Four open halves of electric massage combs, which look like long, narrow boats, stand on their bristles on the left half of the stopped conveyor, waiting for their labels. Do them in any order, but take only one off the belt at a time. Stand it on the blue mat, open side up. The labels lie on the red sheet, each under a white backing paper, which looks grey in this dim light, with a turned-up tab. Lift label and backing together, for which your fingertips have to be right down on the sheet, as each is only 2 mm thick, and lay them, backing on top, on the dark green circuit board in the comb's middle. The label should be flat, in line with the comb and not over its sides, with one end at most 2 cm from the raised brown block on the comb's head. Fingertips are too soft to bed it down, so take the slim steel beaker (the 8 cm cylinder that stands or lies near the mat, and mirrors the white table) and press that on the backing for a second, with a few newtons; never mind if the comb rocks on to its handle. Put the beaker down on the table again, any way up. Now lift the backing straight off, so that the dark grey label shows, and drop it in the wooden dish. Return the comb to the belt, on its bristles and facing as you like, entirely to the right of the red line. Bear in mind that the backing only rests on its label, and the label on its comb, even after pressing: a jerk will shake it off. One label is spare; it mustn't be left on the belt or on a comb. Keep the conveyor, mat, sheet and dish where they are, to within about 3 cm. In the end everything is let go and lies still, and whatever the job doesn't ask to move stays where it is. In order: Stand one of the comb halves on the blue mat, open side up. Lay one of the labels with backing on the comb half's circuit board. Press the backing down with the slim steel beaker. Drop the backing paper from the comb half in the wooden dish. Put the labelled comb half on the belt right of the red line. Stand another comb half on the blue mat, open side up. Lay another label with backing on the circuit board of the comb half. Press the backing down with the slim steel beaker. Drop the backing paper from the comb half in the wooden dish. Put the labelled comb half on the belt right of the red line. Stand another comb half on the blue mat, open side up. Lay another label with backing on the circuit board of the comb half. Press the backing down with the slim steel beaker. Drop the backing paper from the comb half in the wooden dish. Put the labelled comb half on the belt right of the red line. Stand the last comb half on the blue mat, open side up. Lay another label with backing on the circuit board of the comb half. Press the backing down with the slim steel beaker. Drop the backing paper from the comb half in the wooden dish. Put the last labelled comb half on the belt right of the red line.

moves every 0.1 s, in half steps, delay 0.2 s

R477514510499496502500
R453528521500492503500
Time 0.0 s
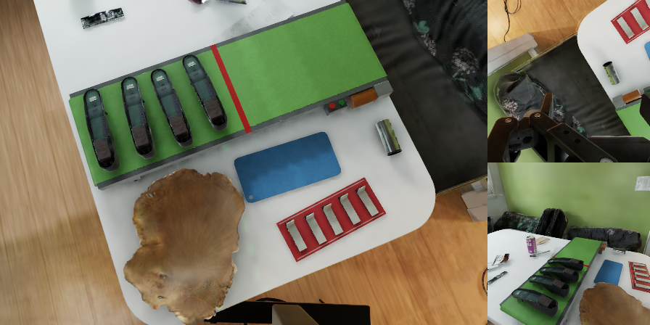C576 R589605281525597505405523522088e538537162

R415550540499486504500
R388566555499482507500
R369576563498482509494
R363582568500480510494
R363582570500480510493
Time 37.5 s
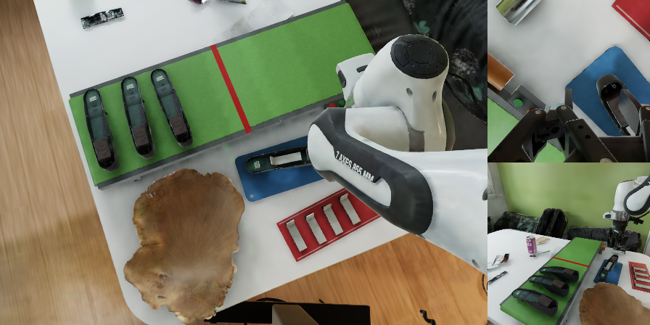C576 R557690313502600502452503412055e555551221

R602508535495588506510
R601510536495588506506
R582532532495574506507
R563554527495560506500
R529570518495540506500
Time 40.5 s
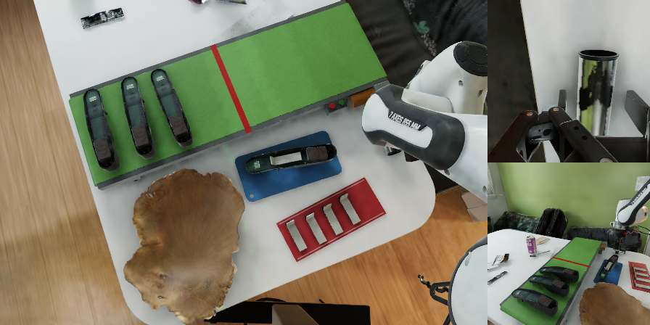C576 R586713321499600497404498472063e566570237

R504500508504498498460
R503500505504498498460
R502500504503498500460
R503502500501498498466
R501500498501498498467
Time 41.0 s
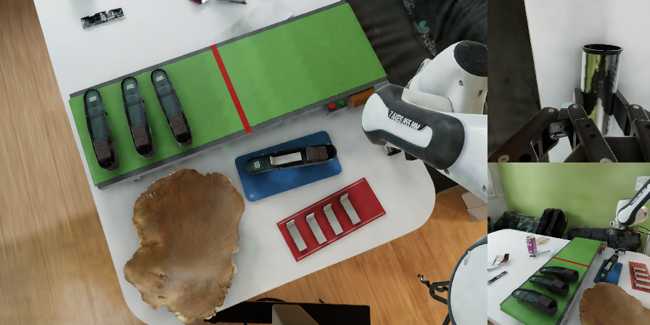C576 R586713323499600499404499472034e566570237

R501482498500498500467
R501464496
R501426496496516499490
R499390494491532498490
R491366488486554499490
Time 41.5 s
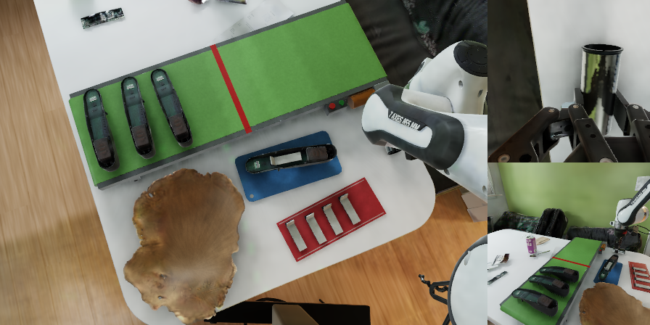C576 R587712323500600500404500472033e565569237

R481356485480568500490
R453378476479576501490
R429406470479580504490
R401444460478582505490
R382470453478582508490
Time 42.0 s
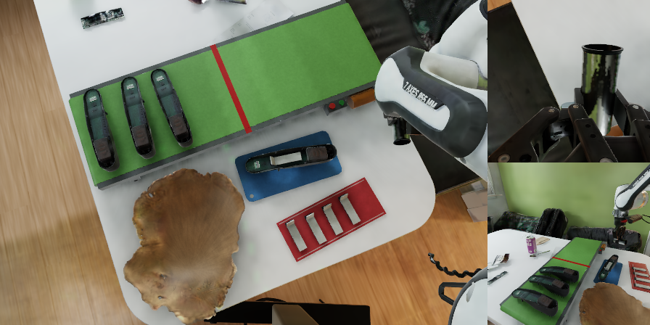C576 R585693323500600492400500507033e560562232

R373482448477582510490
R369486443479582511490
R369482440479582514490
R370478436480582515490
R370476436482582516490
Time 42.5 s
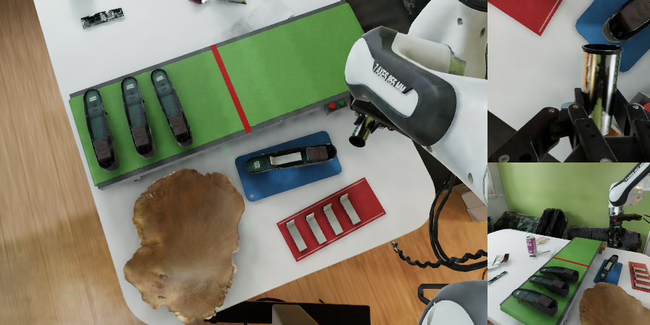C576 R564690319489598484416499554033e554559231

R368474434484582518490
R366474438486582517490
R367476439488582519490
R384488444492572517490
R403500449493562515490
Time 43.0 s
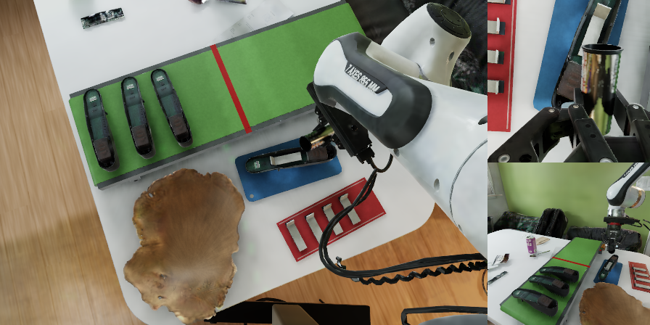C576 R540690312470594485454499589033e549555228

R437516458495542509490
R463526466496526505490
R481516475498514503490
R487504484498510503490
R486496492498508503490
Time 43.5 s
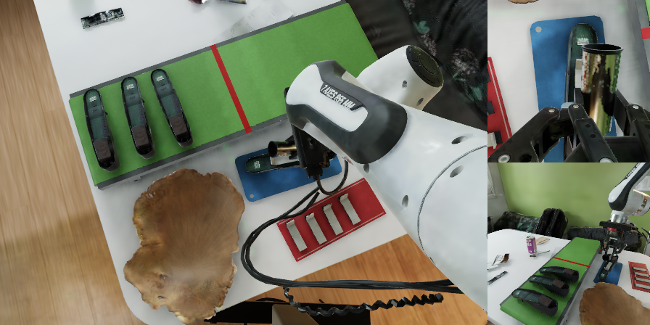C576 R527694306461592493481500598033e546553225

R487492494499506504490
R487492494499506504490
R487492494499504504490
R488494493
R491494493
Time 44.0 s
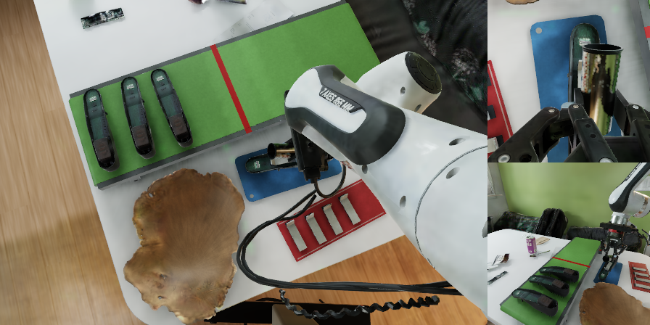C576 R526695305461592494483500599033e546553225

R495494493
R499494494
R502492497
R502492497
R502494497
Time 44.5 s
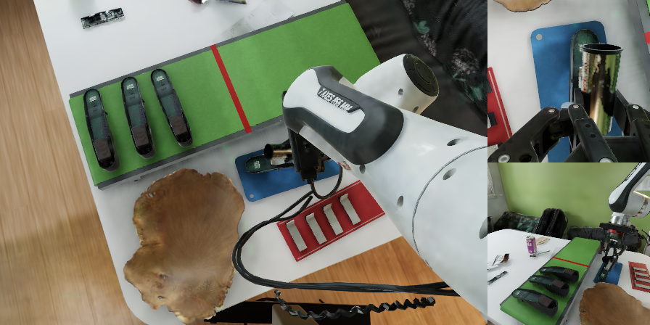C576 R525695305460591493484500599033e545553225

R502498497
hold
hold
hold
hold
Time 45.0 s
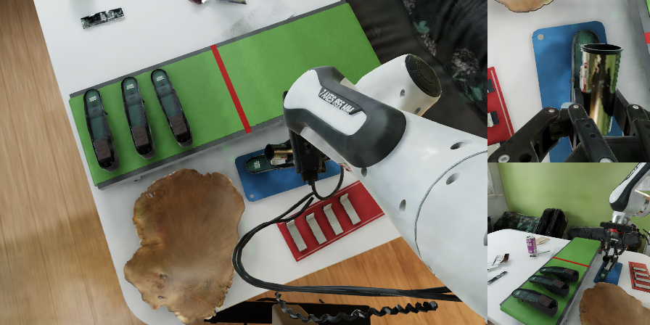C576 R525694304460591494484500599033e545552224

hold
R499508502
R499516502
R499522502
R500530503
R501534506
R501538508
R501532508
R501526511
R502520514
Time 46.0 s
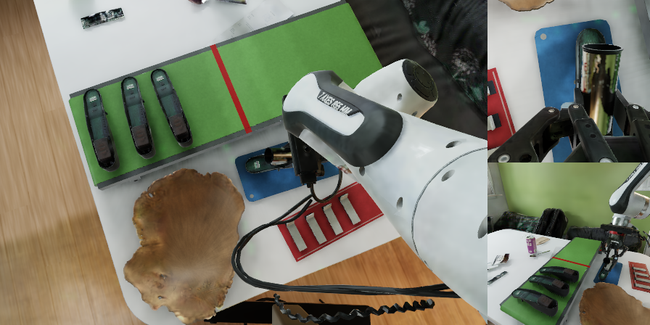C576 R525697303460591493485501599033e546553225

R502516514
R502514514
R502514514
R500512513
R501512511
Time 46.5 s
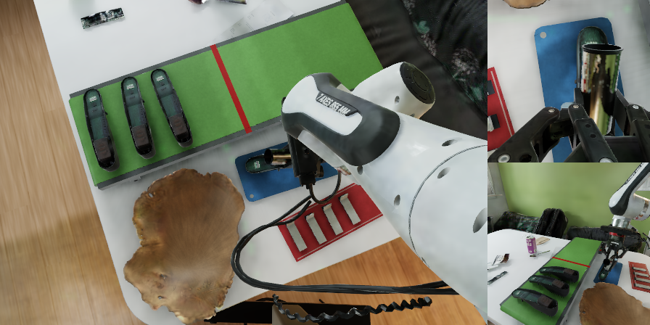C576 R525698303460591493485501599033e546553226

R501512511
R501512508
R502512507
R502512504
R503514502
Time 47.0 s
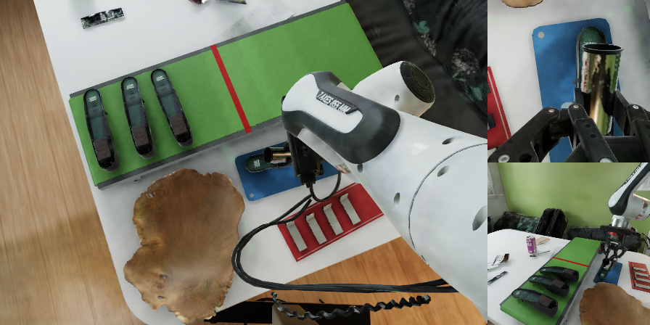C576 R525698304459591494484500599033e546554226

R503514502
R503514502
R503514502
R503514502
R503514502
R503514502
R503514502
R503494502
R503476502
R515446504500500497490
R526420505499500494490
R568424508500500484490
R607438510499502476490
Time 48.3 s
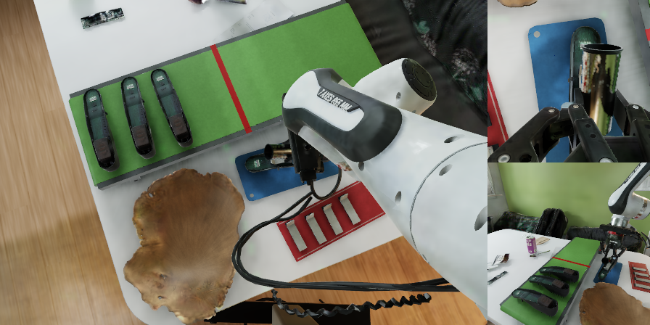C576 R525696306459591495484498599033e546553226

R635460510498502470490
R644478511496502469490
R647486514496502469490
R645490520498504468490
R644494524499504466490
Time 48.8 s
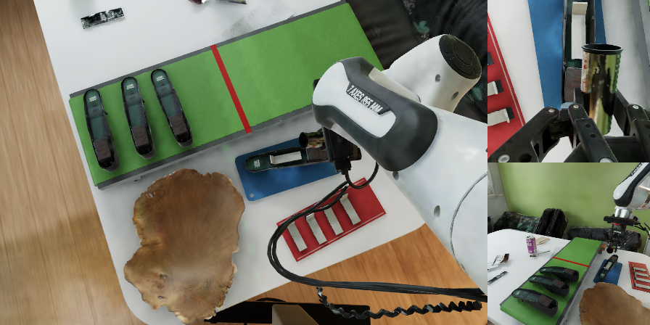C576 R546689311473596498483497599033e547551223

R645498530500504467490
R633516531500504467490
R622534530501504470490
R581564523500502477490
R546588516498502486490
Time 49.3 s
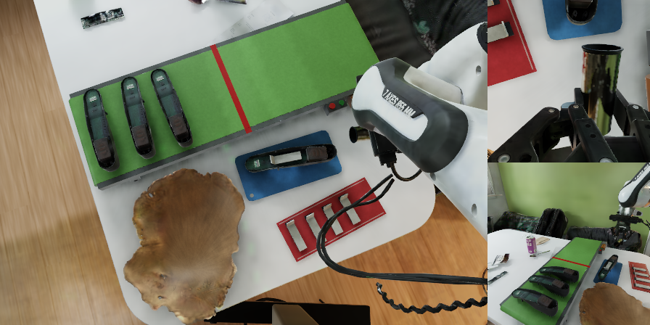C576 R573690315492600500483498599033e551554225

R520586510497502490490
R511576509498502493490
R505556509498502493490
R503542510
R501526511
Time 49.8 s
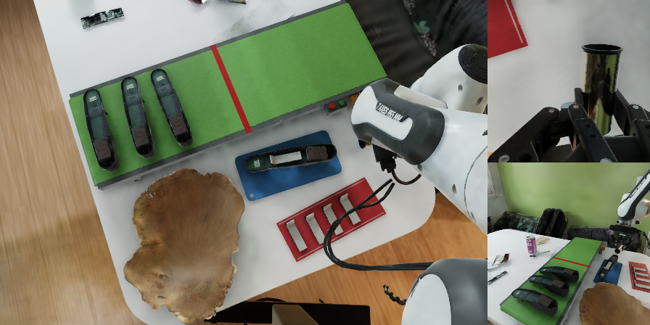C576 R581705316498600500484500599033e553562234

R501518508
R501512508
R499510507
R499504507
R499498507
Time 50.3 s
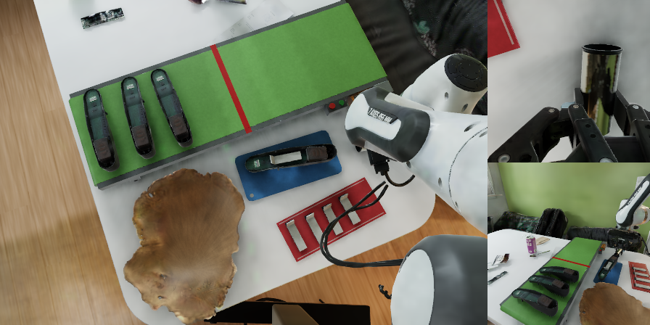C576 R581713317499600500483500599033e554566238

R499498504
R499498504
hold
hold
hold
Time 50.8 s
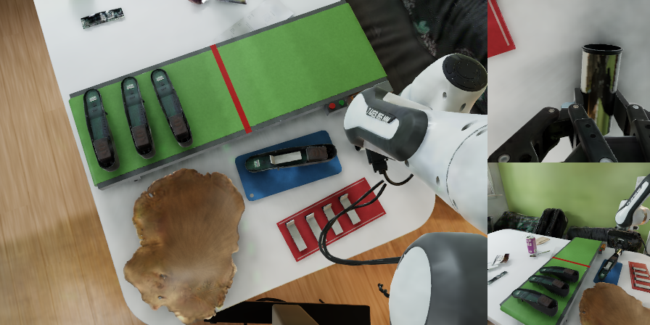C576 R581713317499600500484500599033e554567238

R505498497
R505498497
R505498497
R502498497
hold
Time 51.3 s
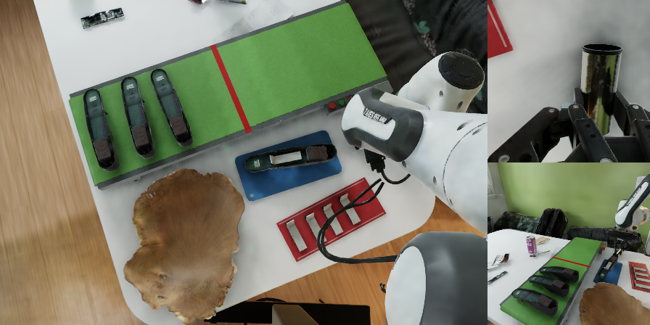C576 R581713318500600500485500599033e553567238

hold
hold
R498498499499500502529
R498498499499500502529
R498498499499500502529
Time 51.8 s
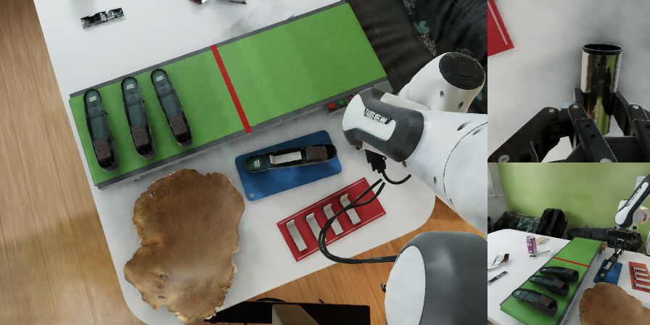C576 R581713318500600500485500599033e553567238

R498498499499500502521
R498474499499500502513
R498452499
R498404499
R498360496
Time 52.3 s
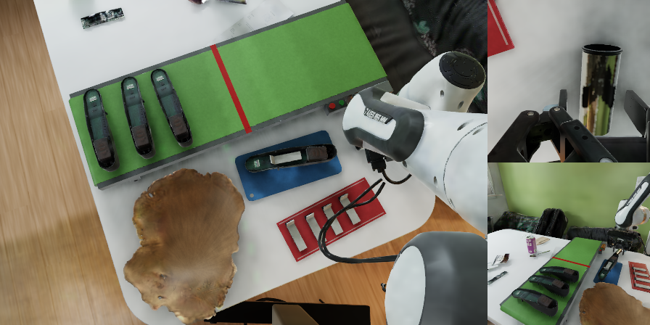C576 R581712318500600499485501599062e553566238

R455356483
R410368469
R359414450
R327456435
R318482428
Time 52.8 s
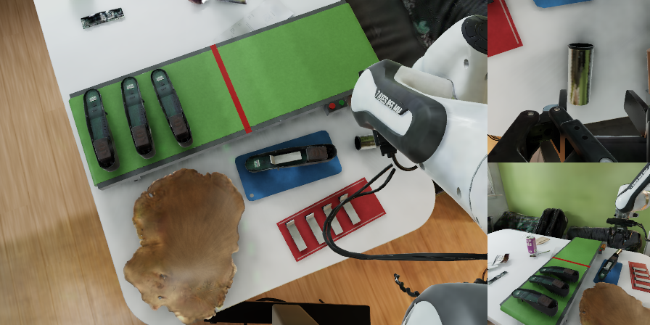C576 R576692320500600500484500599062e549557229

R318494428
R326494434
R329490439
R342492445506502499500
R354496449507502501500
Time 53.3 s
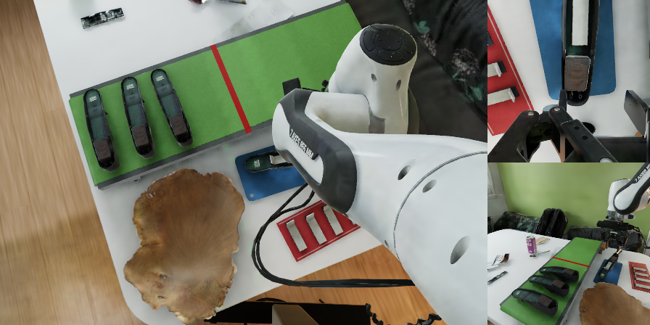C576 R541689310500600497484503599062e538550221

R403524462507502501500
R444550471
R484562482
R501570493
R504564498
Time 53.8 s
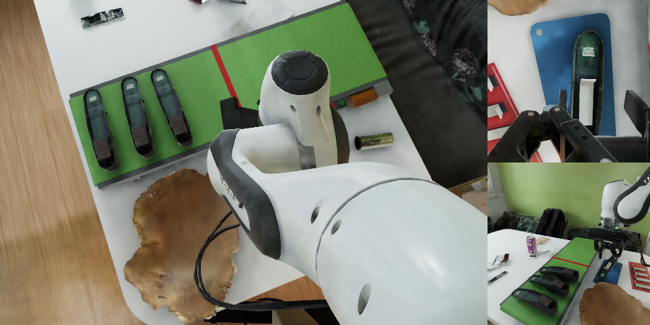C576 R517692303500600498484502599062e532549219

R502558501
R500538503
R501522506
R499508507
R498502509
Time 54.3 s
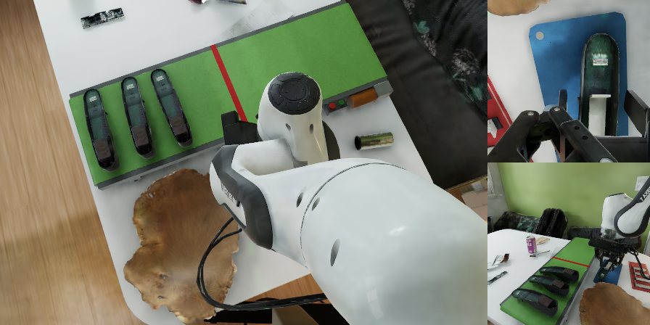C576 R518703302501600498485502599062e531553224

R498500509
R499500507
R499502504
hold
hold
